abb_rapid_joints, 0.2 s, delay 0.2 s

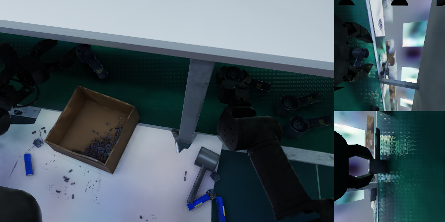R joints -30 -46 38 -83 115 -18 31, 673 -330 55, 90 -7 -44, 8 100 0, 59. L joints -8 25 -2 -94 22 16 -16, 633 251 129, 93 -32 -18, -33 -94 0, 82. Camera 120 -183 770, 45 8 -89, 17 -99 0
T_ROB_R: MoveAbsJ [-29.6,-45.9,38.4,-83.2,115.1,-18.2,30.6], vmax, fine, tool0;
T_ROB_R: g_MoveTo 59.5;
T_ROB_L: MoveAbsJ [-8.4,25.3,-1.8,-94.2,22.3,15.5,-16.3], vmax, fine, tool0;
T_ROB_L: g_MoveTo 82.4;

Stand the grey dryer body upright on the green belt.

T_ROB_R: MoveAbsJ [-29.6,-45.8,38.5,-82.9,115.3,-18.0,30.5], vmax, fine, tool0;
T_ROB_R: g_MoveTo 81.6;
T_ROB_L: g_MoveTo 82.0;
